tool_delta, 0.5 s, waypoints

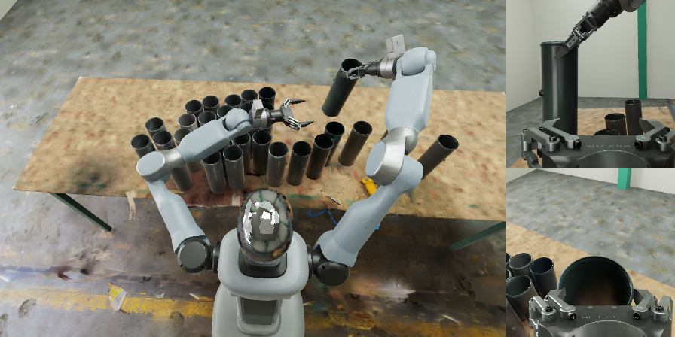R 374 694 882, -37 62 69, 89 1 46, 87. L 222 787 760, 97 7 25, 24 13 -96, 103. Camera 1224, -1 85 53, 100 1 0

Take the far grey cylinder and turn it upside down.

R482463459499501499459 L500501560489504501500
